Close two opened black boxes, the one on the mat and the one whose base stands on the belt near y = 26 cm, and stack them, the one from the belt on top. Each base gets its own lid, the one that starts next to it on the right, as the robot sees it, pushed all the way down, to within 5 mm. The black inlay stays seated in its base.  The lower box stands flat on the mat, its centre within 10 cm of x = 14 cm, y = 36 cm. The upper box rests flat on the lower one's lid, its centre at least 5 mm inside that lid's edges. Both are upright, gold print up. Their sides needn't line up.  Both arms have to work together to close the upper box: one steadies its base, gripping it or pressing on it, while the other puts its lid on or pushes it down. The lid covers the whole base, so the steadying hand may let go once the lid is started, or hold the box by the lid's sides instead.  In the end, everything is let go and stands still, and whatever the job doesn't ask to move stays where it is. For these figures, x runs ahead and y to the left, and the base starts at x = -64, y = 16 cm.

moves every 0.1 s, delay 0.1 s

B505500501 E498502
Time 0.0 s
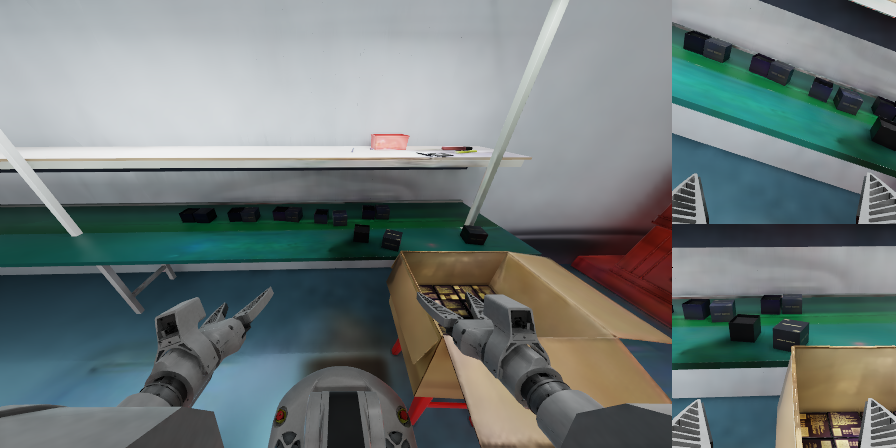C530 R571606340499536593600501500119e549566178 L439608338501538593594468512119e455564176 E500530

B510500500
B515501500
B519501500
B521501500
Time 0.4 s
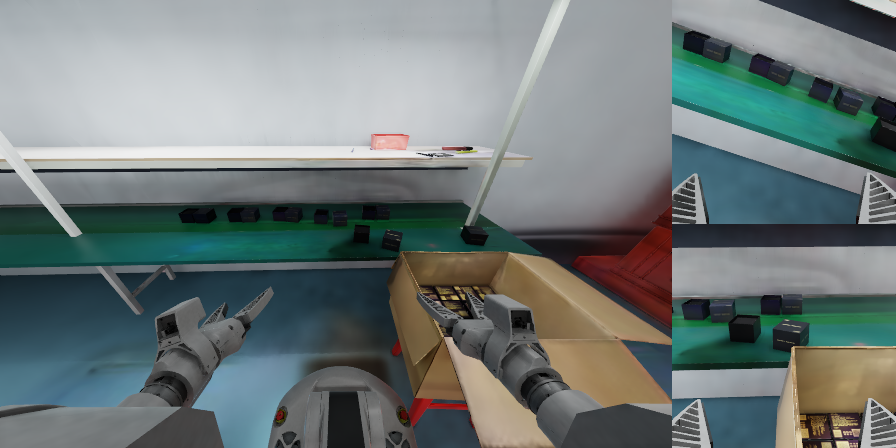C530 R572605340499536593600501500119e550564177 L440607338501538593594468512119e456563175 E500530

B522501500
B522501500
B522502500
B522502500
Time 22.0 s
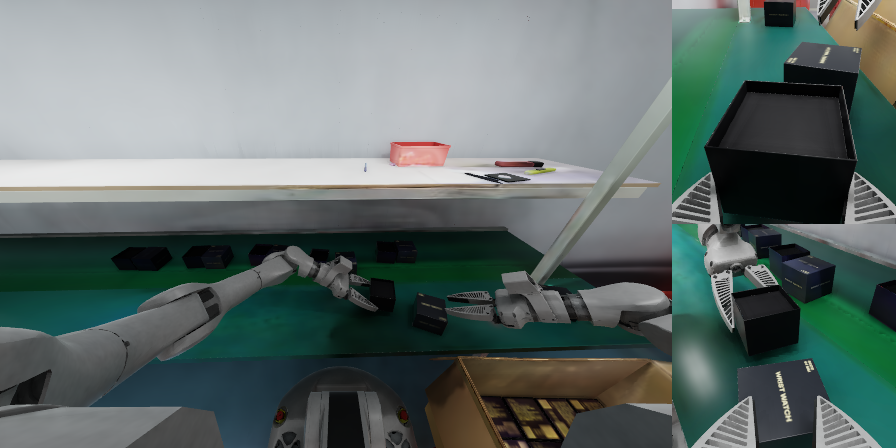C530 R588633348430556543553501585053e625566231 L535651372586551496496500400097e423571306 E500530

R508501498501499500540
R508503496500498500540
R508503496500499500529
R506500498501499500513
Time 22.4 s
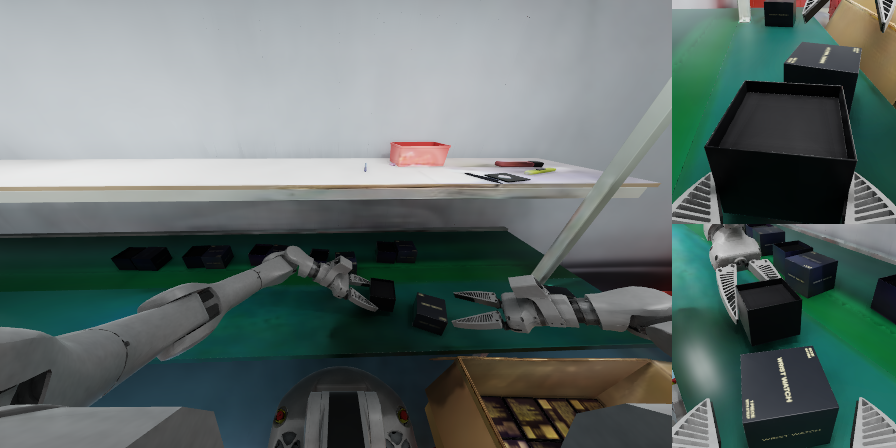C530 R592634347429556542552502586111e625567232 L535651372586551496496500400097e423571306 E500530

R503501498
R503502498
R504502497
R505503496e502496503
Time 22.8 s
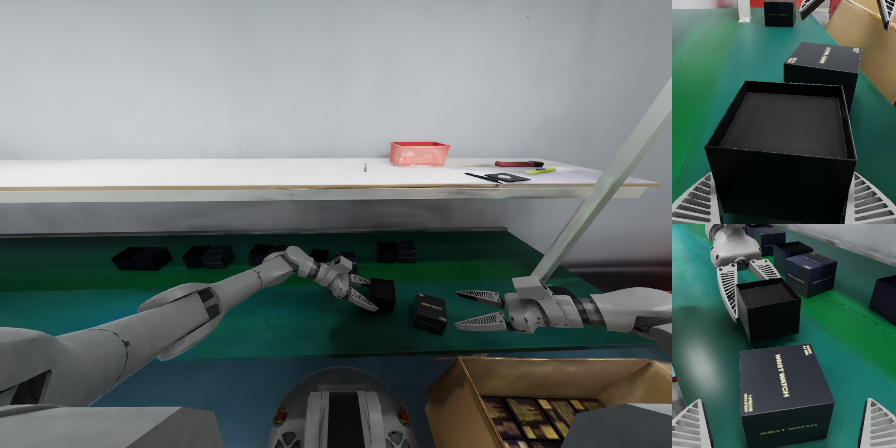C530 R593634346428556542551501586119e625567232 L535651372586551496496500400097e423571306 E500530

R505503496499499500500e503495504
R504503497
R502501499
hold
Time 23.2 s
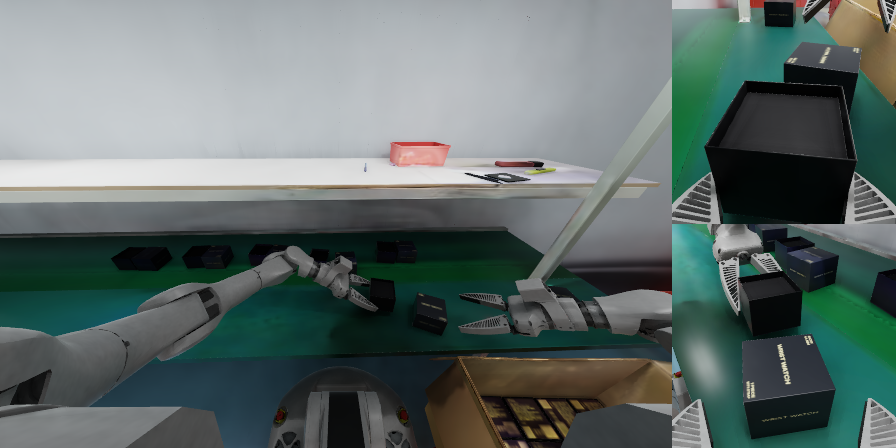C530 R595636345428556541551502586119e625566233 L535651372586551496496500400097e423571306 E500530

hold
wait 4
R494506504
R489513509500499500500
R485516516
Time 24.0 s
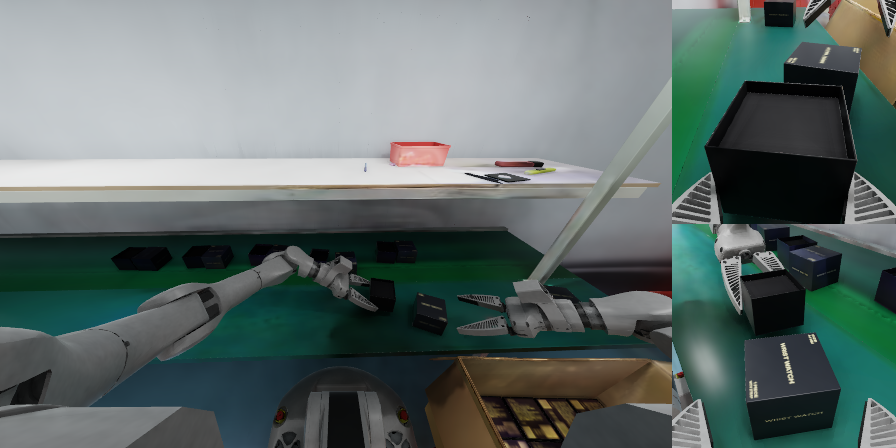C530 R592639345427556539550504587119e625568235 L535651372586551496496500400097e423571306 E500530

R484516521
R485512518
R487509515
R490507510
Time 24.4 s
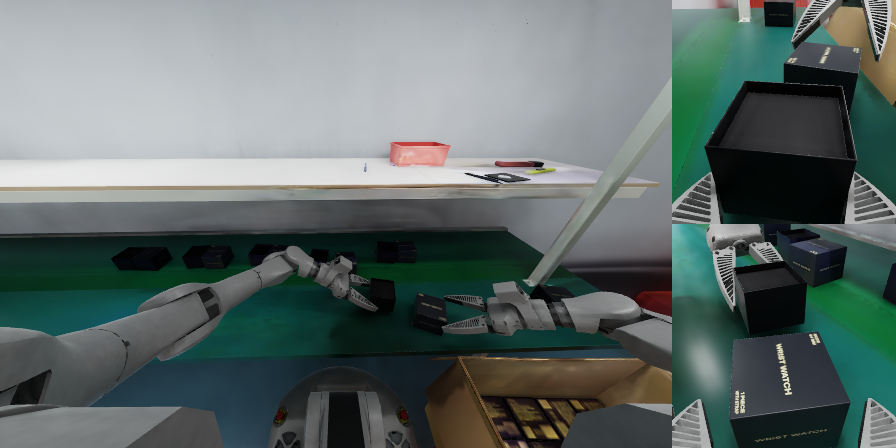C530 R586645351427556540549502587119e623571238 L535651372586551496496500400097e423571306 E500530

R493505507
R497503504501500499494
R499502501500500499494
R500502500500500500488
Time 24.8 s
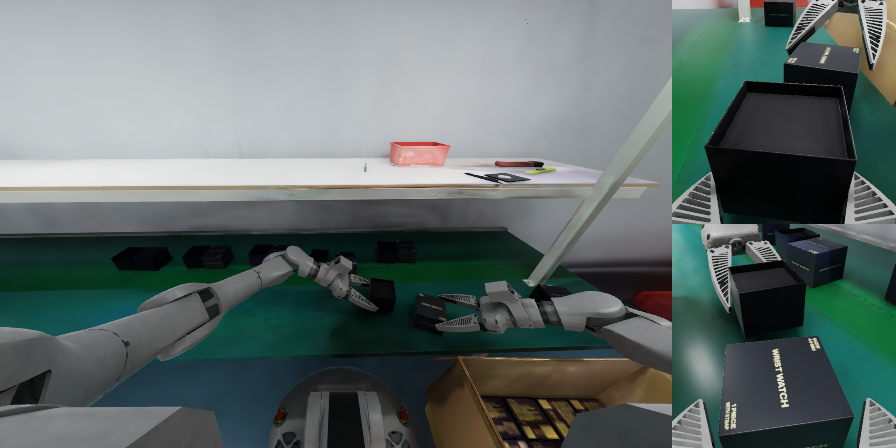C530 R584646352427556540549501587115e622573240 L535651372586551496496500400097e423571306 E500530

R501502500500500500488
R501502500500500499488
R500502500500500499488
R500502499500500500494
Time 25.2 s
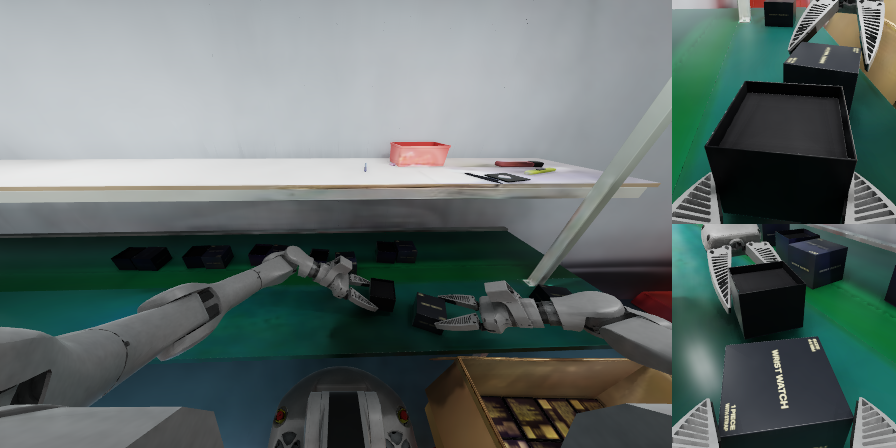C530 R584646353427555540549501587106e622573240 L535651372586551496496500400097e423571306 E500530

R501502499500500500494
R501488499500500500494
R501474499499500499504
R499465499
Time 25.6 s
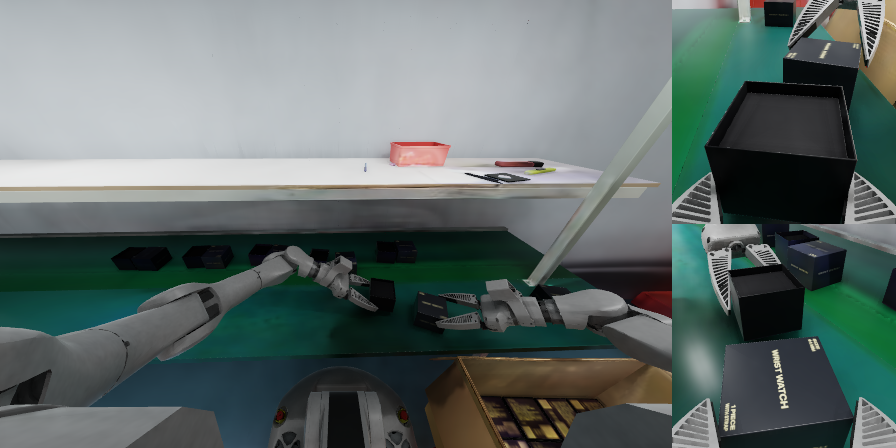C530 R585640354428556541550500587106e623570239 L535651372586551496496500400097e423571306 E500530

R497466495
R497482494e502494493
R496499493e498503496
R498501497
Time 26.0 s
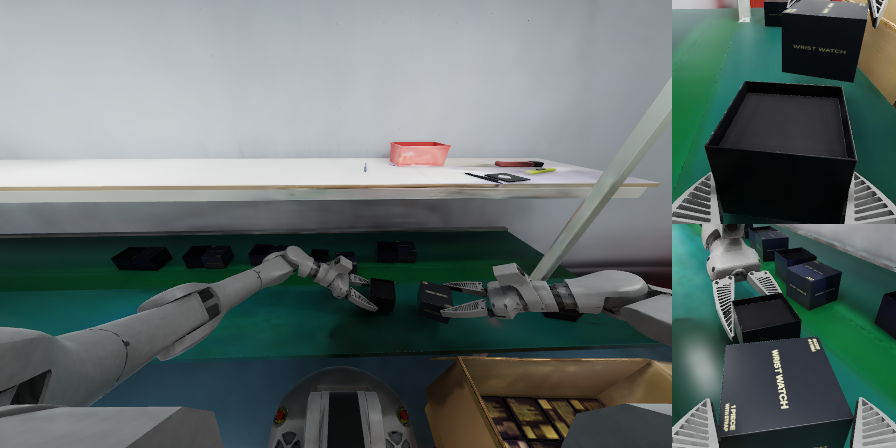C530 R585632352428557540549501587106e626565237 L535651372586551496496500400097e423571306 E500530

R499497501
R499498501
R499498501
hold
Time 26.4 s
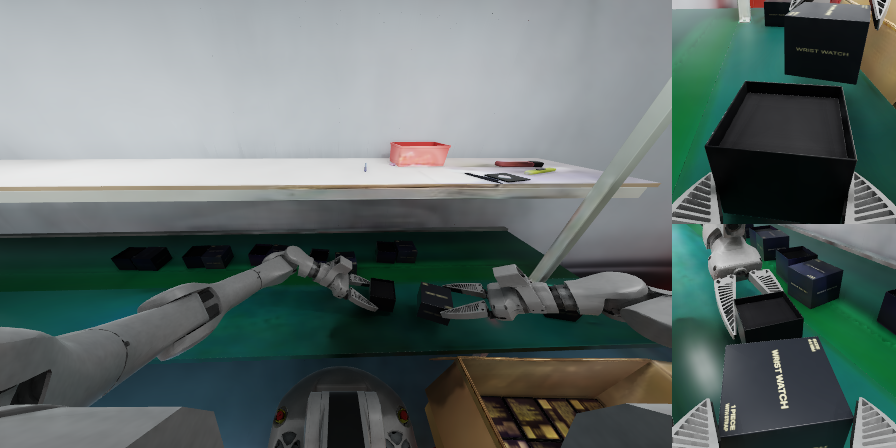C530 R584632352428557540549501587106e626565236 L535651372586551496496500400097e423571306 E500530

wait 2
R486496500501501501500 L493500499500497500500
R473493500501503501500 L486500497500495500500
R465495497500504501500 L478503494499494500500
R463497494500503500500 L475504493499493500500
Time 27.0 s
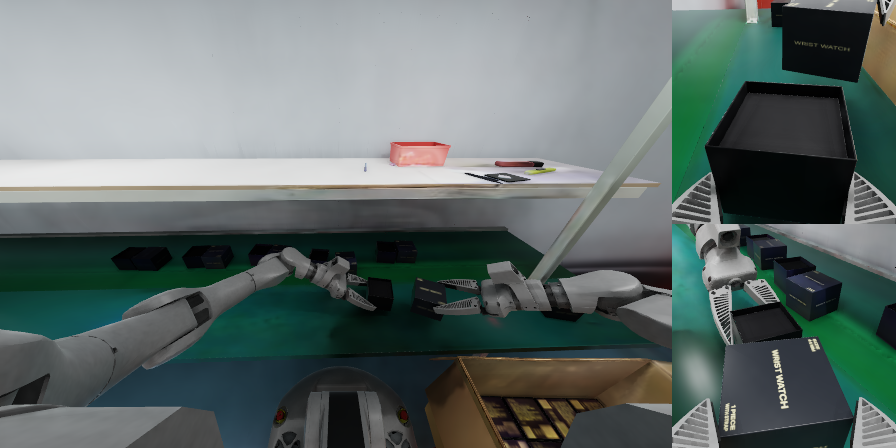C530 R578628354429555543552500586107e625565233 L532651372586550500500501400097e418572303 E500530

R463495495500503500500e494506483 L475504493499492500500
R477498496e495507489 L483504494499495500500
R478496498500503501500 L482504494499495500500
R472493501501504500500 L478501495500493500500
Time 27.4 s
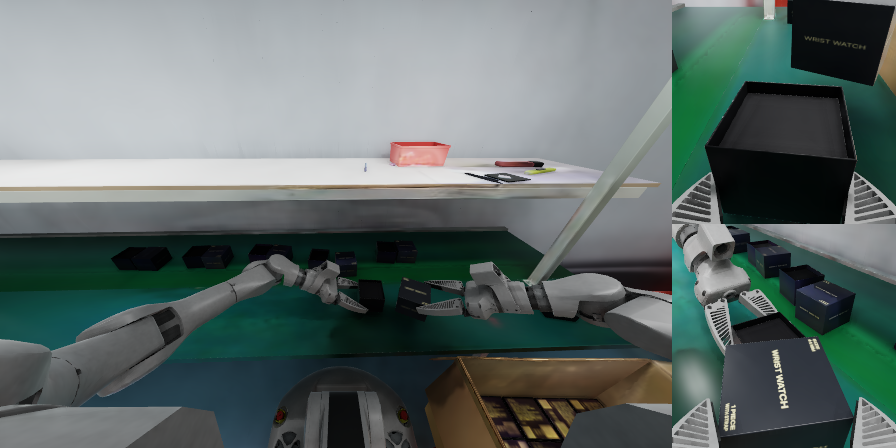C530 R565626353430555546555500584106e624567228 L524651370586550508509500400097e409574295 E500530

R464492498500504500500 L473504492499492500500
R476495498 L483505492499495500500
R476495498500502501500 L483505493499495500500
R470494499501503501500 L479501494499494500500
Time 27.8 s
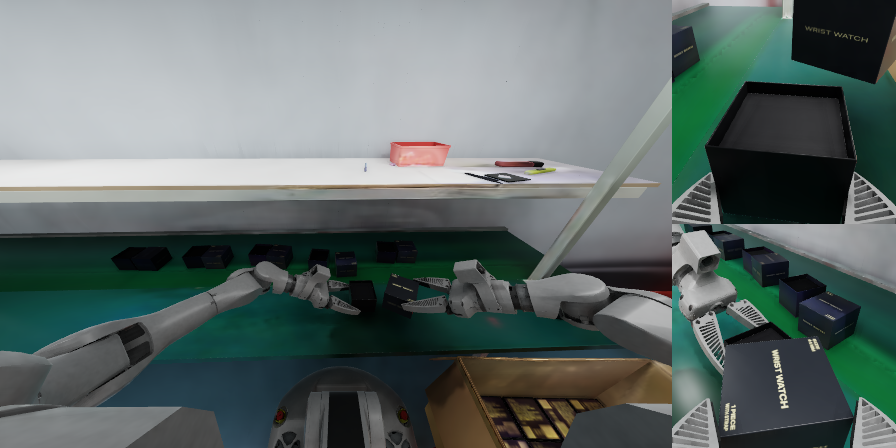C530 R555623353432554550558498581106e623567225 L516651369585549516518501402097e401573287 E500530

R462493497501504501500 L473503492499493500500
R476496498 L482504493499495500500
R475497498500502501500 L483505493499495501500
R469497500500503500500 L479501494500493500500
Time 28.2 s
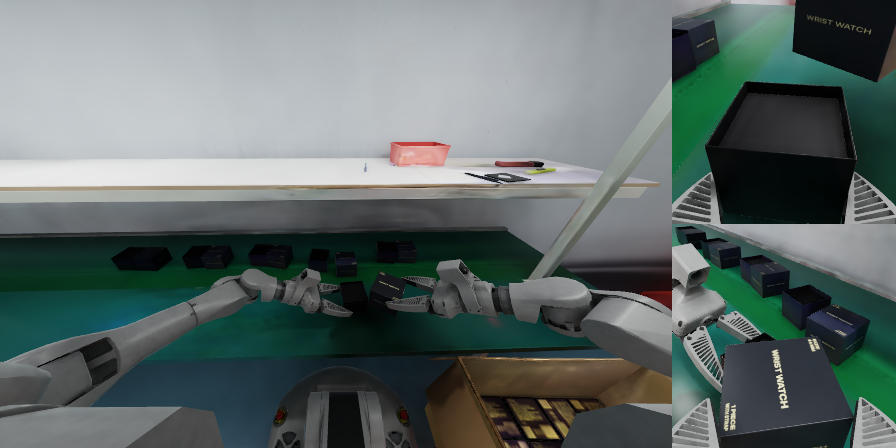C530 R542622353435553554563498578106e622568225 L507651368584549523527500404097e394572279 E500530

R462494500501503500500 L474503492499492500500e485497474
R476494500e497507505 L483504492499496500500e491500481
R476495501501502500500e496509506 L485506490499496500500
R470498502501504501500 L480503492499493500500
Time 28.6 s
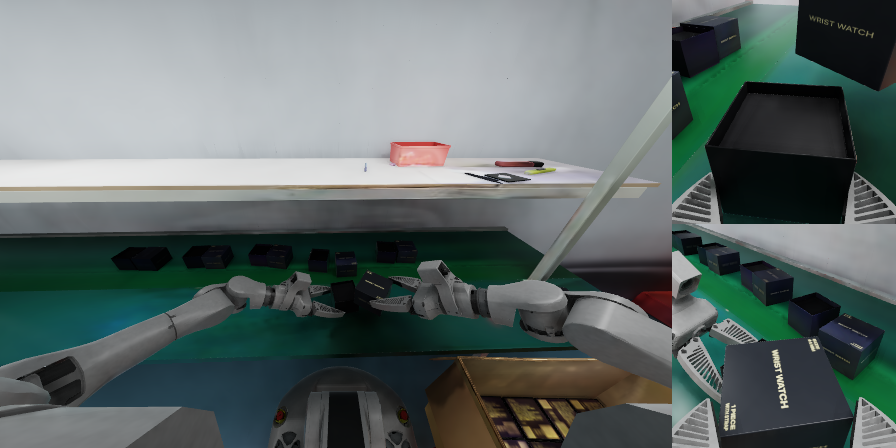C530 R532621352436553556565498576106e622570227 L499652366582549530534500406097e390570273 E500530

R464495502502504501500 L475502492499492500500
R477494503502503500500 L484503492499496500500
R477494504502502500500 L484503492500496500500
R469498502501503500500 L480500494500493499500
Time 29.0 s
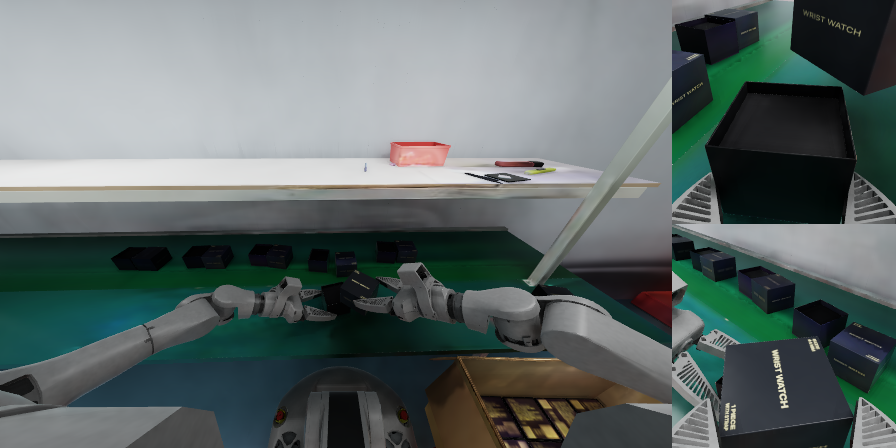C530 R519622352439552560569497572106e619576232 L490652365579549538543500410097e386567266 E500530

R464494504502504500500 L476502491499492500500
R478491506503503501500 L485503492499496500500
R477490506503503501500 L484503492500496500500
R470497503502504500500 L479501494500494500500
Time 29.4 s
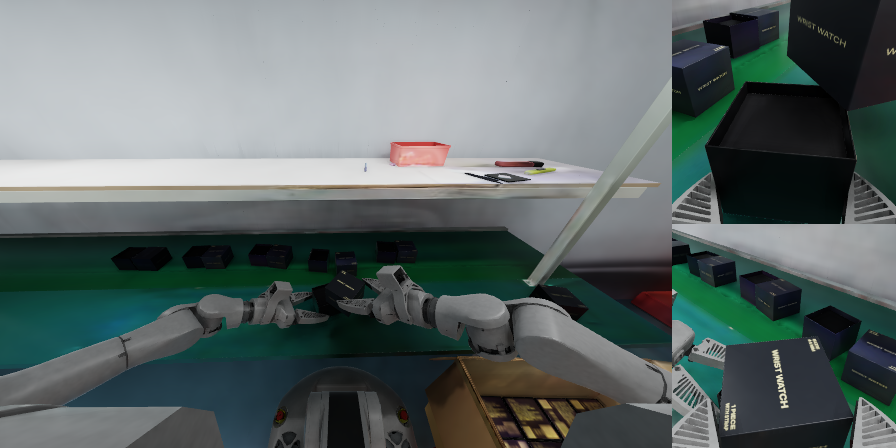C530 R508621352441551563572497570106e614583237 L483652363575549544550500414097e383563261 E500530

R464492505503504500500 L476503492499493500500
R478491507503503501500 L485502493499495500500e496496485
R477491507502503501500 L484502492500495500500e497497484
R471497504501504500500 L481506489499494500500
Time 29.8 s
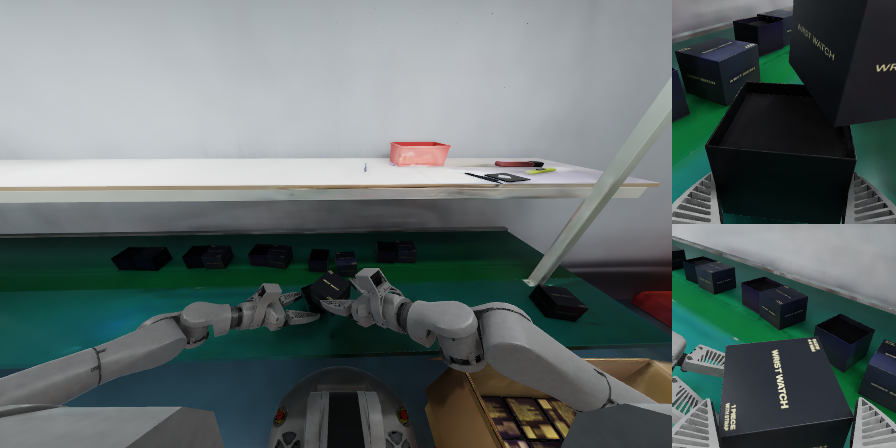C530 R497621352444550566575496566106e604593241 L474651363571548551558500419097e381559257 E500530

R464494504502504501500 L477506488499493500500
R477494505502503501500 L485502492499496500500
R477496505502503501500 L486503491499496500500e498497486
R471499504502504500500 L480500494500494499500e498498482
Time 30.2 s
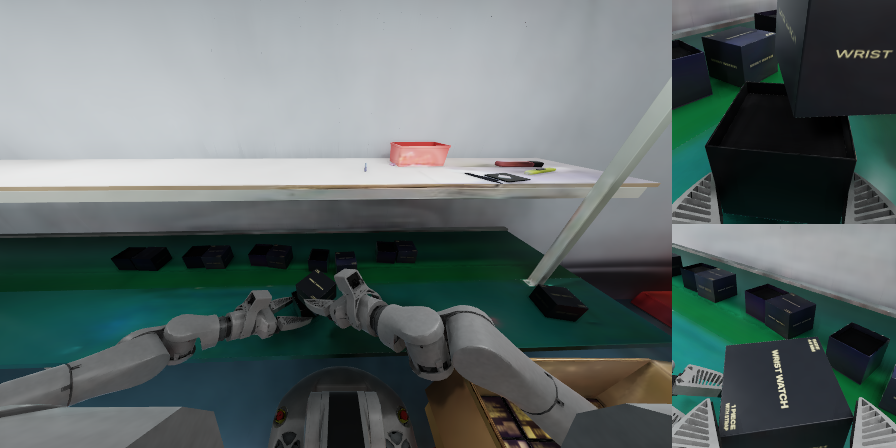C530 R484620352447549570578495563106e589601244 L465651361566548557565501424097e379556252 E500530

R465497502501504500500e454516503 L478507487498493499500
R477496504501503500500e469510502 L486507488498495500500
R478499502501503501500 L485504492499495500500
R477502503501503500500 L484502494500495499500e500503481
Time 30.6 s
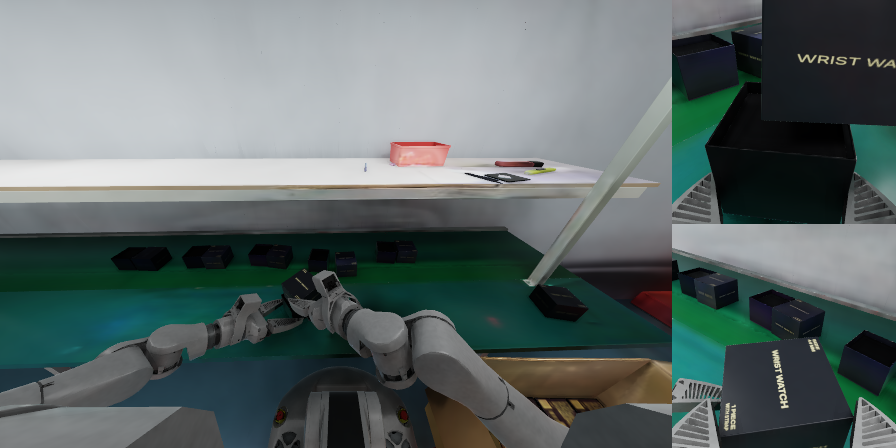C530 R473621352450548572580494559106e576605245 L458652358561548562571499430097e378554247 E500530

R475501502501503501500 L484503493500495500500e501506477
R481500503 L487509489498495500500
R485502502 L493511490498497500500
R489502503 L497509495
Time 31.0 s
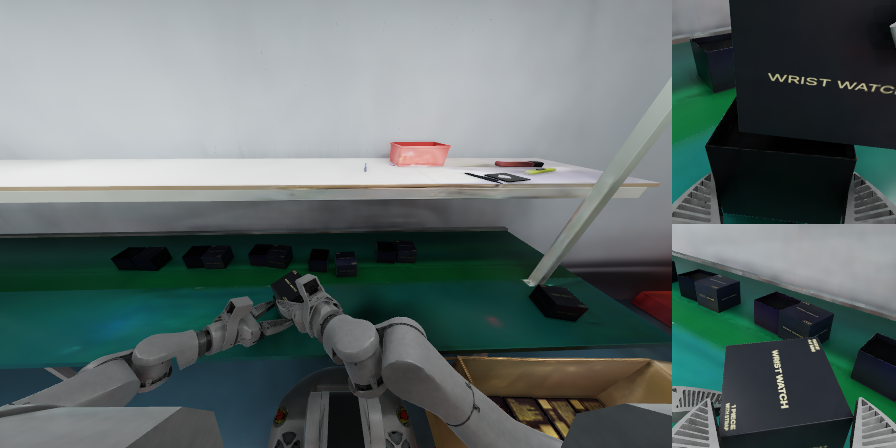C530 R465622352451547573582494558106e570607245 L452653357558548566575499434097e378555242 E500530

R492502502501502500500 L498507498e503511491
R494502502e489501495 L499505499e503511491
R494502502 L498504500
R494504499 L498504499
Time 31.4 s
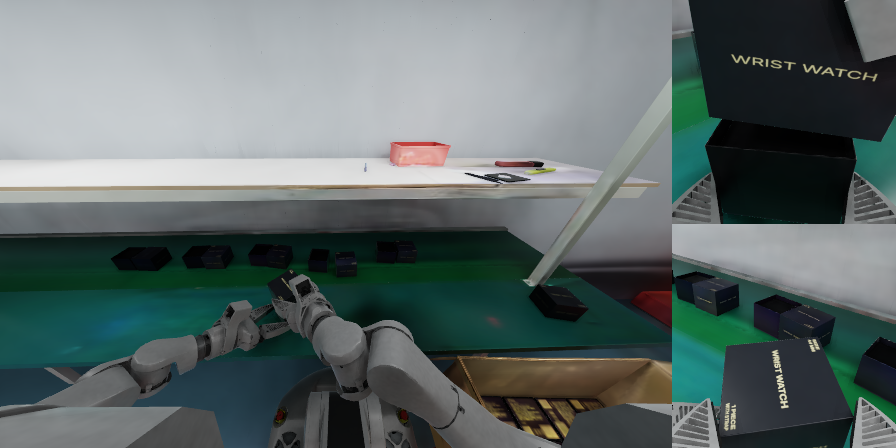C530 R461622353453546575583494556106e566607245 L451655356558548566576499435097e379557239 E500530

R495503499 L499504499
R495502499 L500505499
R495502500 L500504499
R497501501e494500496 L500502500
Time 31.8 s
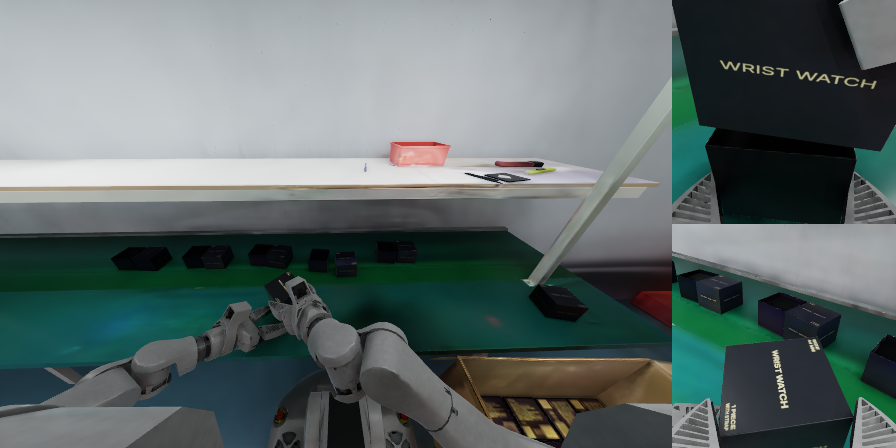C530 R459624352452547574582494556106e564607244 L451656356557548566576499435097e379558239 E500530

Re495500496 L500502499
R500502499 L500502499
R502502500 L500502499
R502502500 L500502499
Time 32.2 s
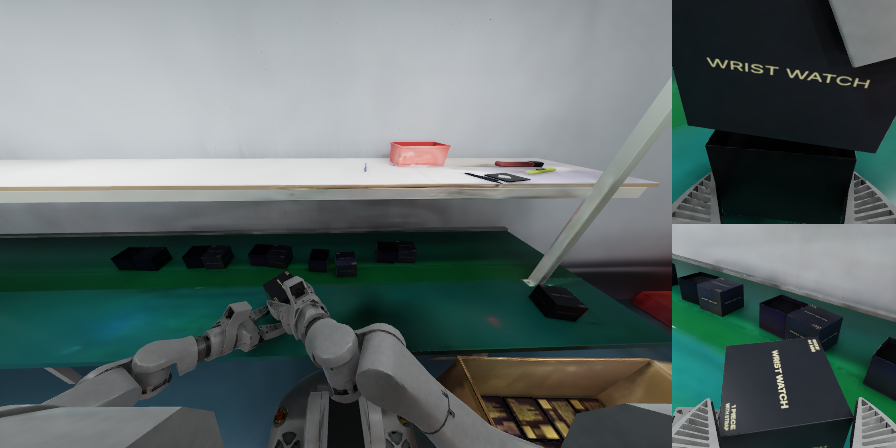C530 R459623353452546575582494556106e563607244 L451656357557548566576499435097e379559239 E500530

R501502500 L500502499
hold
hold
hold
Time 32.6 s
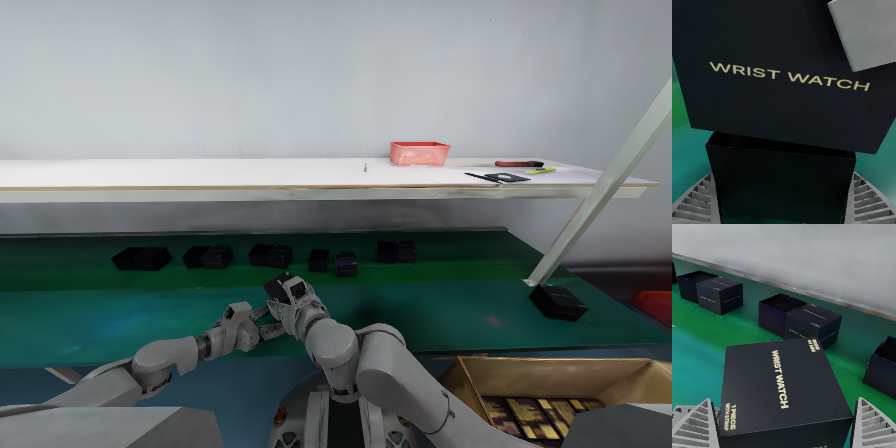C530 R459624353453546575583494556106e563607243 L451656357557548566576499435097e379559239 E500530

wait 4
R501504500500502500500
R502509500500503500500
R500510499
R499509499
R500505502
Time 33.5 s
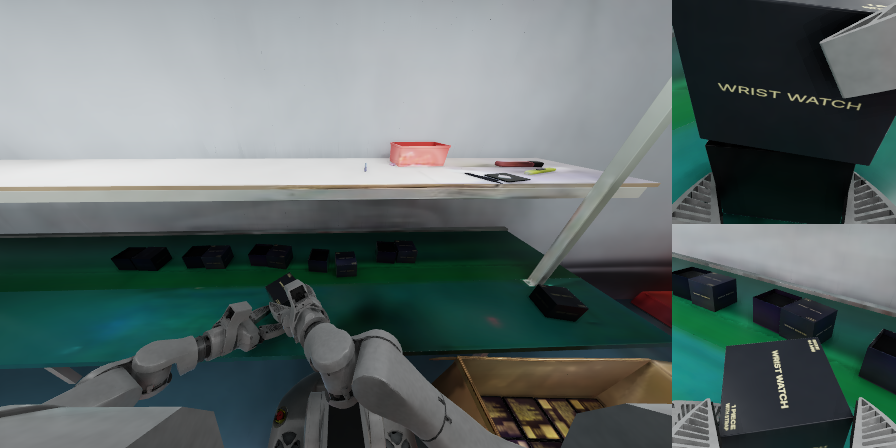C530 R460627353455547576584494554106e563607242 L451656357557548566576499435097e379559239 E500530

R500502503
R500500505
R499499506
R499499504
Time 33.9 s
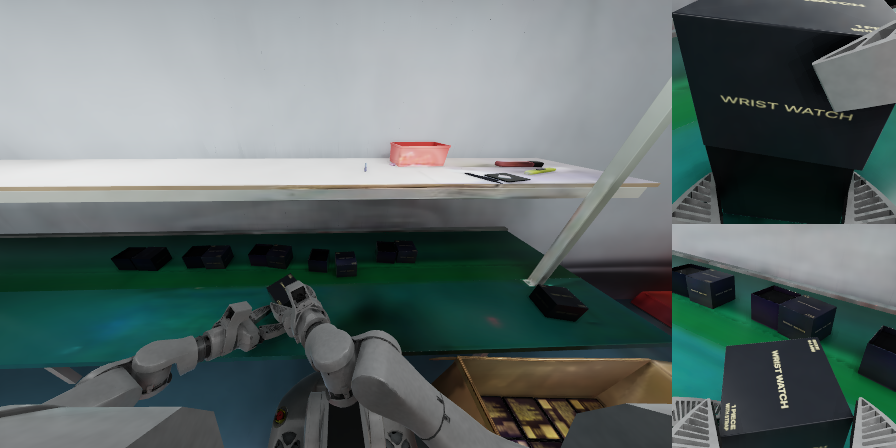C530 R460629354455547576584493554106e563607242 L451656357557548566576499435097e379559239 E500530

R500499503
R500500503
R500502502
R500503502499500501500
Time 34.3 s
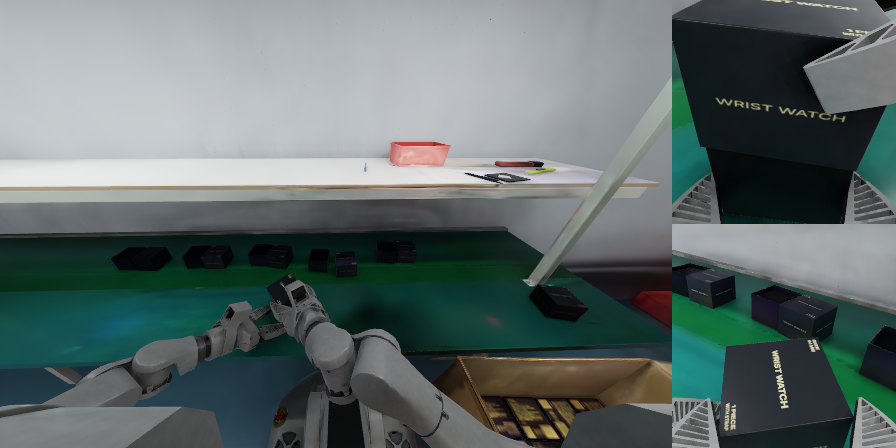C530 R460629355455547576584494554106e563607243 L451656357557548566576499435097e379559239 E500530

R500505502
R500505501498500501500
R500505500497500500500
R500502500
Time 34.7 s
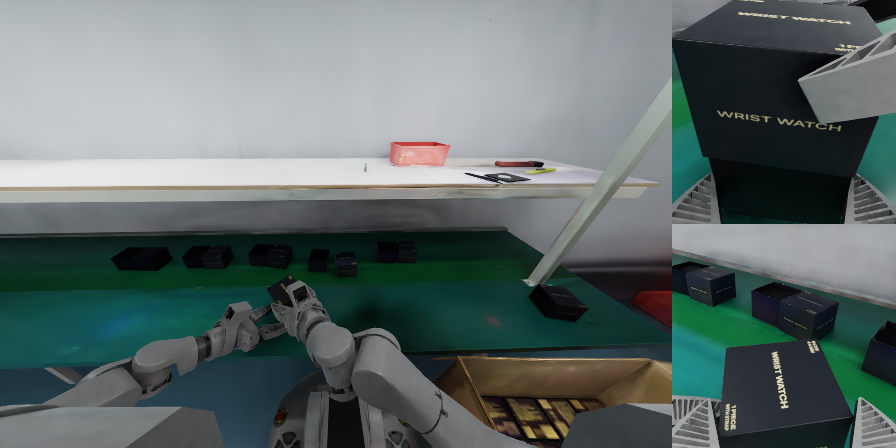C530 R460631355454548575584496554106e563607243 L451656357557548566576499435097e379559239 E500530

hold
hold
hold
R499502500498500501500
R499504501496500502500
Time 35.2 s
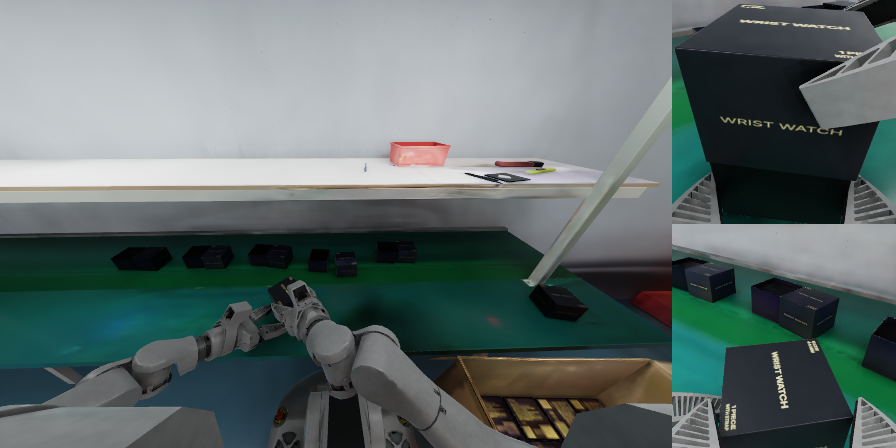C530 R460632355454550574584497554106e562607244 L451656357557548566576499435097e379559239 E500530

R499505501495500501500
R499505501495500500500
R498504501497500500500 L500501499500499500524
R498503500 L500501499500499500524
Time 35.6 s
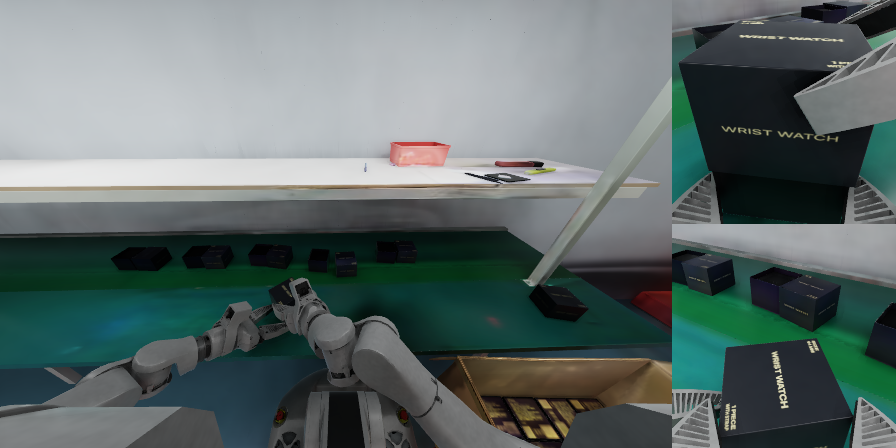C530 R460634356454553571584500554106e560607244 L451657357557548566576499435101e380559239 E500530

R499502500 L500500499500500500515
R499501500
R499508500 L492497490
R498515500 L483495480
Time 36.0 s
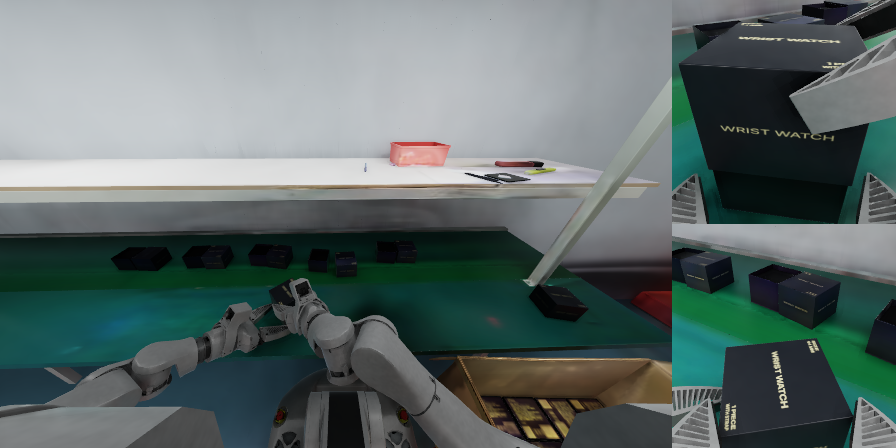C530 R460635356454554571584501554106e560607244 L450657355557548567576500435119e379557237 E500530

R499517499 L479496473
R500515499 L480498471e498487478
R500512499 L483499475e499491478
R499509499 L489501480
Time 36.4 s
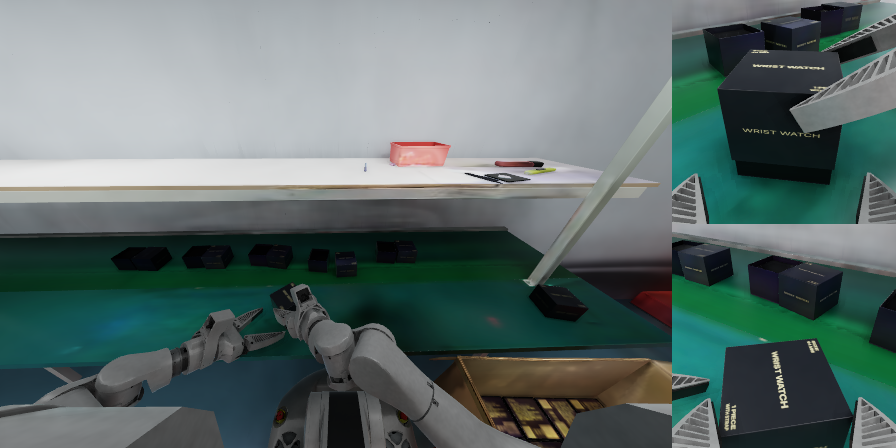C530 R460641357454554571584501554106e562607244 L442654346557548567576500435119e378552232 E500530

R499507499 L492496487
R499506499 L493491492
R499505499 L496490493
R499504498 L498491494
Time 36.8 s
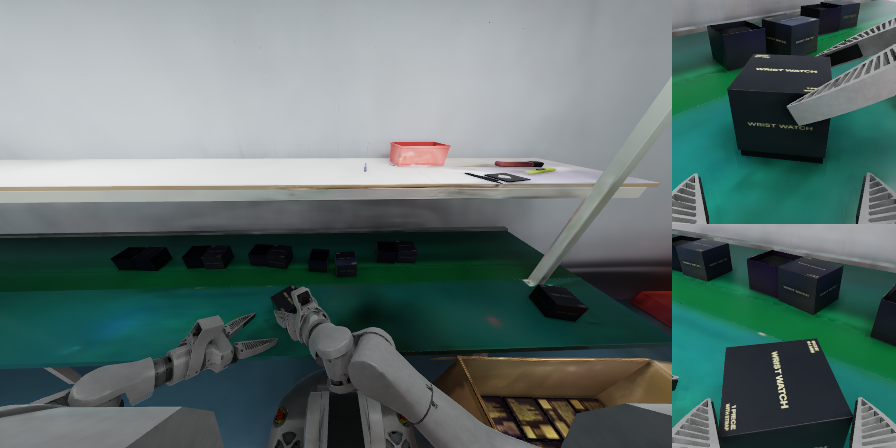C530 R460644357454554571584501554106e562607244 L438652342557549566576500435119e378549228 E500530

R499503498 L499492495
R499503499 L499492496
R499503499 L499492498
R498503499 L499493498
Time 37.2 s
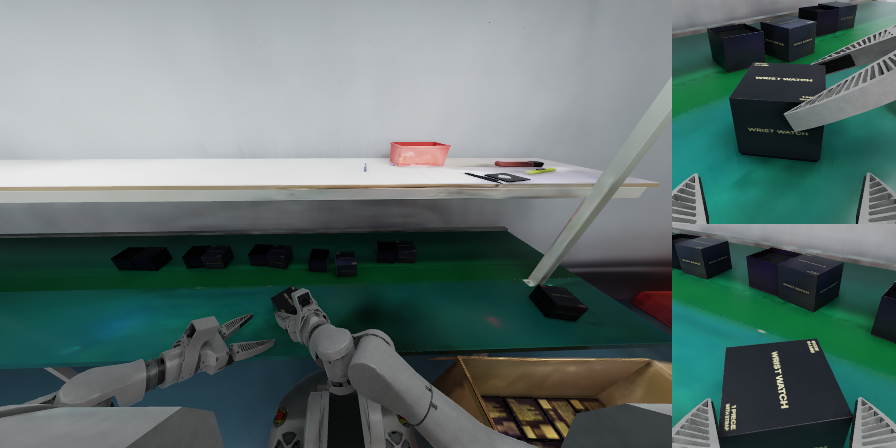C530 R460645357454554571584501554106e563607244 L437650341557549566576500435119e377547226 E500530

R498502499 L499493498e501499491
R499502499 L499493499
L499496499
hold
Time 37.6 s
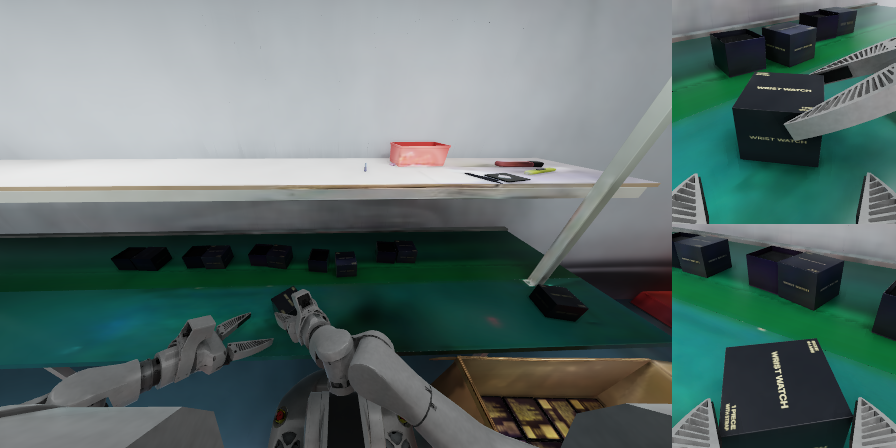C530 R460646357454554571584501554106e563607243 L437648340557548566576499435119e377546225 E500530

R499500498
R499500498 L500498501
L500498501
hold
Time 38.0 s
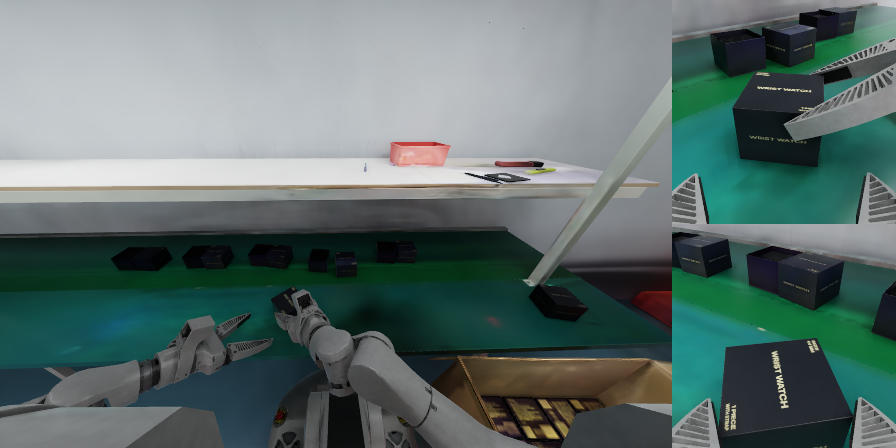C530 R460646357454554571584501554105e563607243 L437648340557548566576499435119e377546224 E500530

R499500499499500501515
R499500499499500501515
R499500500500500500511
hold
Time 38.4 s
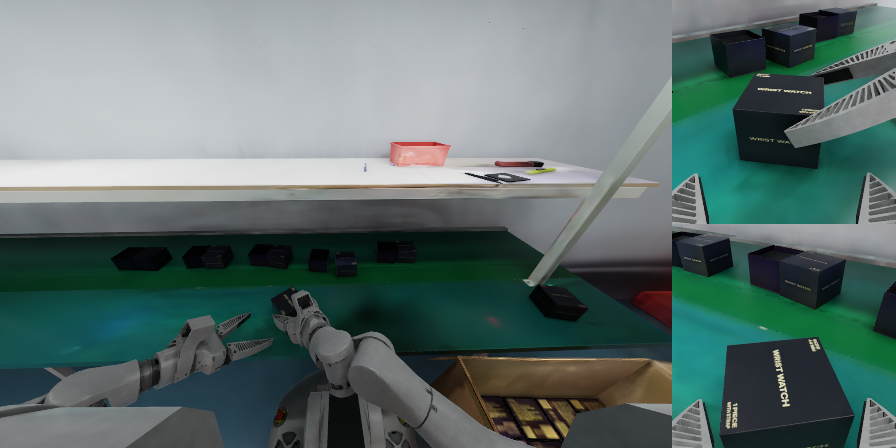C530 R460646356454554571584501554119e563607243 L437648340557548567576499435119e377546224 E500530

hold
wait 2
R505493494
R509487487
R517483483 L500487501500498500500
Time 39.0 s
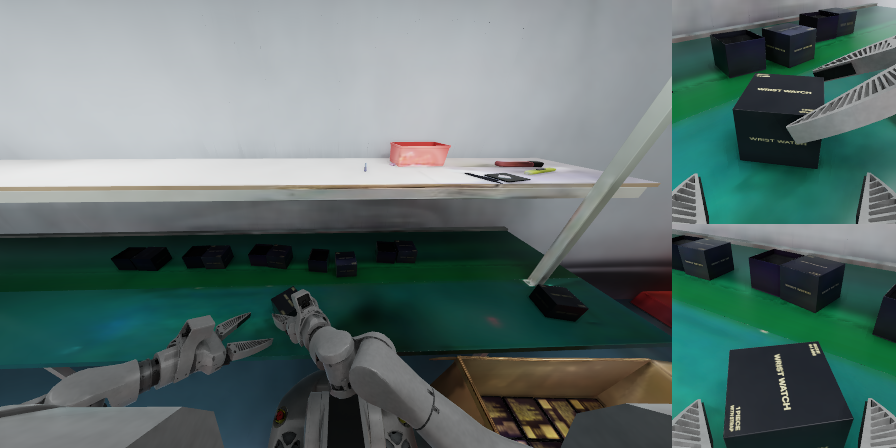C530 R460643355454553571584501554119e564607242 L437648340557548567576499435119e377545224 E500530

R523481484 L500474501500497500500
R527485500500502500500 L505473502498495499500
R528492514501503500500 L509475506497493499500
R525495517501503500500 L510477509498494499500
